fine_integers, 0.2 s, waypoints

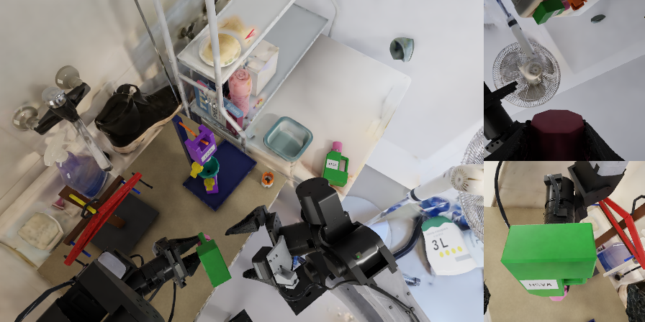R 131 -10 360, 39 84 -37, 84 -16 53, 93. L 211 45 237, 0 -96 -28, 82 -16 54, 32. Camera 71 30 987, 32 -23 -92, -58 -81 0
13100,-1010,35983,-15345,-18177,-15569,9326,21090,4451,23742,16953,8886,-6669,3170

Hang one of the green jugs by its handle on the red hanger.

13103,-1011,35986,-15347,-18177,-15568,9371,20838,4456,23948,16921,9082,-6938,0
